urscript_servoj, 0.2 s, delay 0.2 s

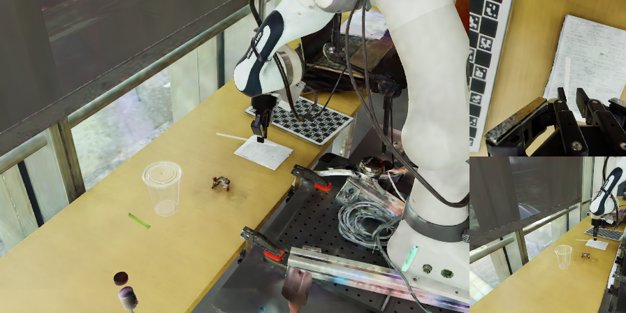R joints -20 43 -4 -111 7 154 -42, 547 -255 35, -1 -1 -100, -22 98 -1, 22. Camera -76 817 936, 44 -65 -62, -83 -56 0
servoj([-0.3544, 0.7507, -0.0760, -1.9356, 0.1183, 2.6812, -0.7350])
rq_move(192)

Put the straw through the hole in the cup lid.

servoj([-0.3619, 0.7584, -0.0686, -1.9269, 0.1296, 2.6815, -0.7451])
rq_move(194)
